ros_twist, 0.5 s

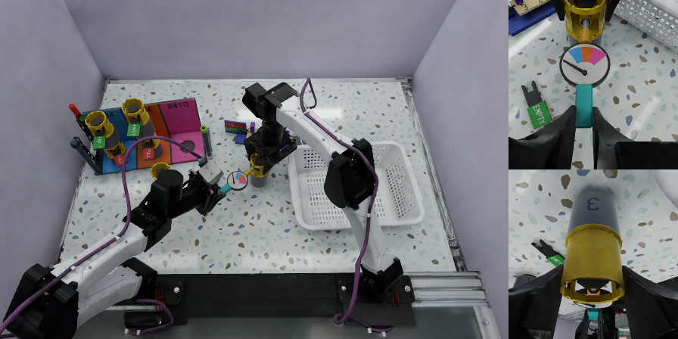R 336 -3 111, -1 3 -100, -76 -65 -1, 56. L 240 107 121, 59 -70 -40, -76 -65 3, 18. Camera -165 19 967, 49 -1 -87, -1 -100 0

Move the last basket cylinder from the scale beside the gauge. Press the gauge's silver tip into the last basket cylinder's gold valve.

right_twist: {linear: {x: 0.000, y: 0.000, z: 0.000}, angular: {x: 0.00, y: 0.00, z: 0.00}}
right_gripper: {position: 0.042}
left_twist: {linear: {x: 0.022, y: -0.020, z: 0.003}, angular: {x: 0.00, y: 0.03, z: 0.00}}
left_gripper: {position: 0.000}
